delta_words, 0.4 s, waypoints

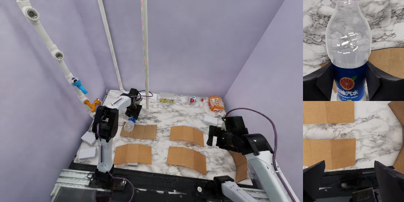R 366 640 288, 9 85 52, 97 3 -22, 89. L -124 783 566, 9 95 29, 96 0 -29, 52. Camera 851, 1 73 69, 100 -2 0

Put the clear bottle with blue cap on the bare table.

R right 0 tipaway 0 L left 66 up 15 away 52 tipaway 1 cw 28 tipright 1 close 4
